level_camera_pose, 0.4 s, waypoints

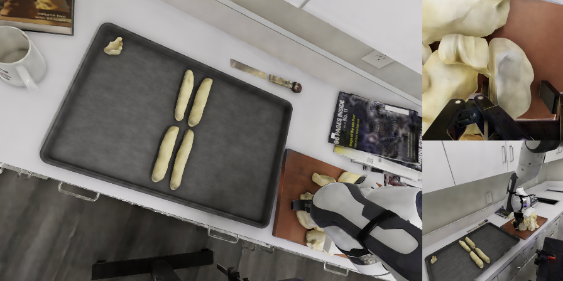R 509 686 -20, 0 100 -1, -100 0 9, 64. Camera 724, 31 93 21, 95 -32 0
R627671245500600499400500509064

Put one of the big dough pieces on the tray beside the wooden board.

R628671245500600500400500508010
